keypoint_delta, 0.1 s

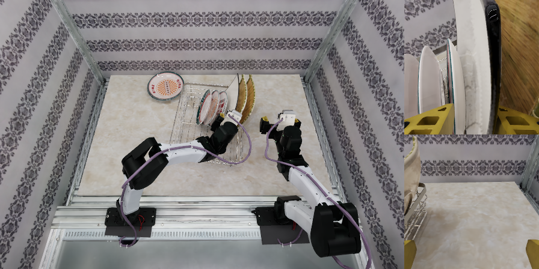R 305 769 508, 7 25 97, 100 -2 -7, 93. L 95 797 535, 22 31 92, 88 34 -33, 28. Camera 956, -1 87 50, 100 1 0

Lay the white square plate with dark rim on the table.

R500500500496500500504500500 L500500504496496502504499498
